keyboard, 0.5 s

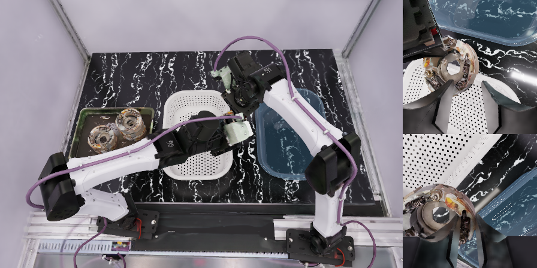R 89 778 488, -26 92 30, 74 -1 67, 21. L 50 756 402, 72 51 47, 32 35 -88, 40. Camera 973, -4 88 48, 100 4 0

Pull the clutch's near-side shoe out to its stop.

R> f1 x21 L> d6 f2
